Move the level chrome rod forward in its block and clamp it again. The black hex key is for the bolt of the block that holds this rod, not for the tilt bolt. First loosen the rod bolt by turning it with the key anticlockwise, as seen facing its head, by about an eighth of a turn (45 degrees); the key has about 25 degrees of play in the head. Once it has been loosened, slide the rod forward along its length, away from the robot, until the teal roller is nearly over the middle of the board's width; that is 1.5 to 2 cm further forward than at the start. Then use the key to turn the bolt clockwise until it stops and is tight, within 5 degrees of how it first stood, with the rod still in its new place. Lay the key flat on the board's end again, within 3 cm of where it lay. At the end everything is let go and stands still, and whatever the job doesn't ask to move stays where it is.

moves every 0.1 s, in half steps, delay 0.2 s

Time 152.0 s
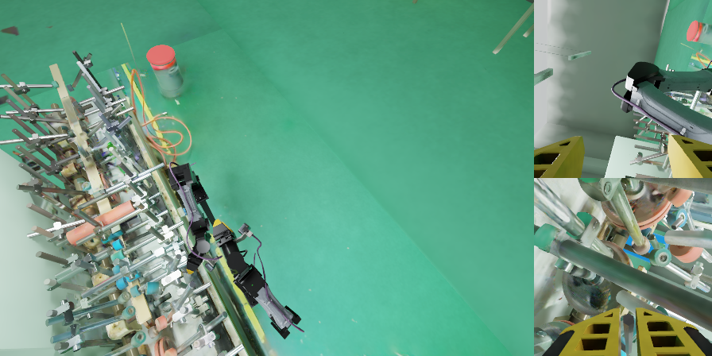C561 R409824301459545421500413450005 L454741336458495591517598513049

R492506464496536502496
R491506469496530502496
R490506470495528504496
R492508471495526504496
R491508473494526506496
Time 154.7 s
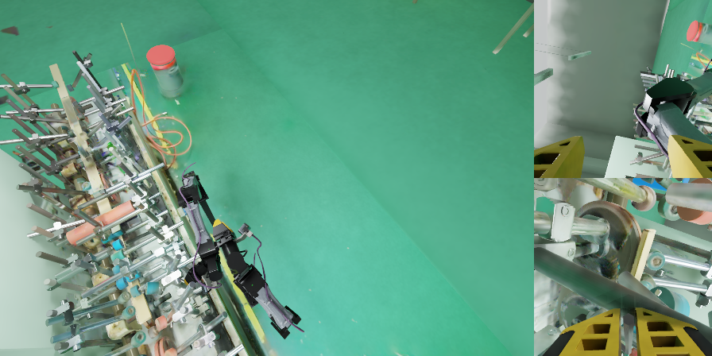C561 R406824291428543445480412456005 L454741336458495591517598513049

R493506489500508500496
R493504489500508500496
R494504491
R494504494
R494504494
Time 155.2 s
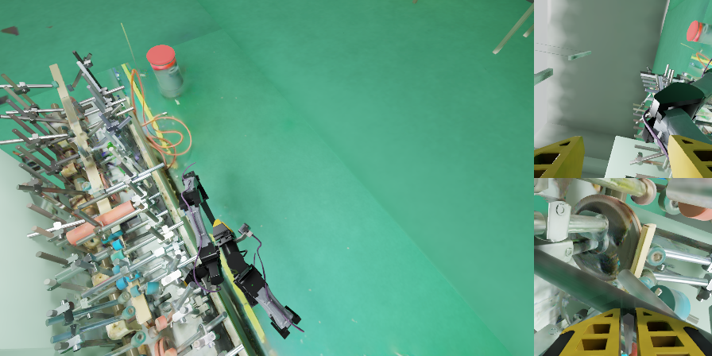C561 R406824290425543449479412457005 L454741336458495591517598513049

R494504494
R494504494
R496504495
R496504495
R496504495
R500504500498492499496
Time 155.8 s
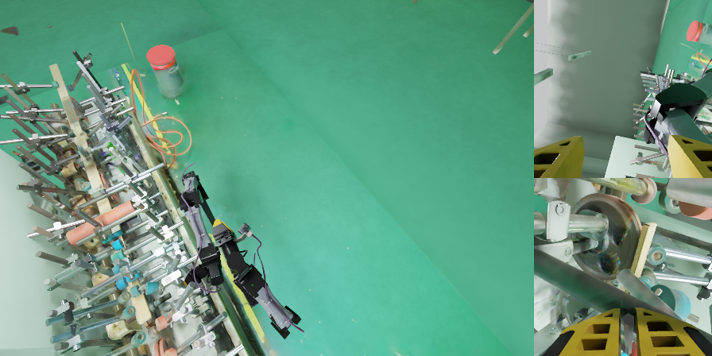C561 R406824290425543450479412457005 L454741336458495591517598513049

R505504508498482499496
R507504511499478497496
R508500514500472496496
R508500517503470495496
R508500517504470493496
R508500517506468494496
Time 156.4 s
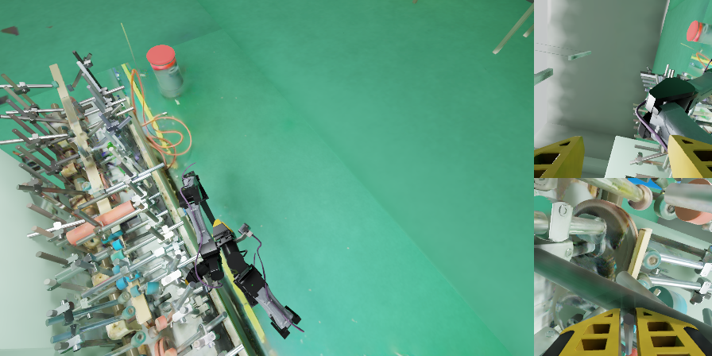C561 R407825292429539441486411457005 L454741336458495591517598513049

R509500520506464494496
R508500517506470494496
R507498511506476494496
R505498508506480494496
R503494507506482494496
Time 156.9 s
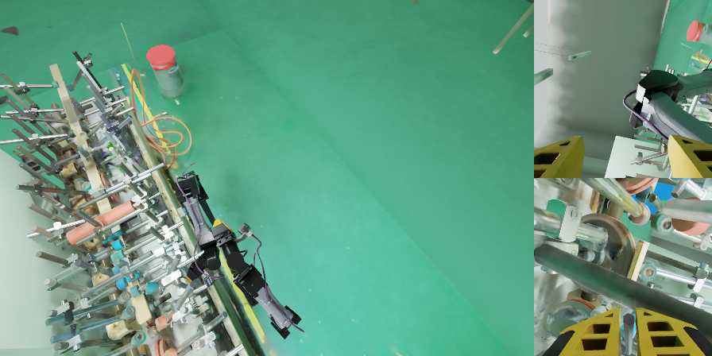C561 R408825295438540433491411456005 L454741336458495591517598513049

R504490505506486494496
R502486504504488493496
R502482504504488493496
R502476504504488493496
R502472504504488493496
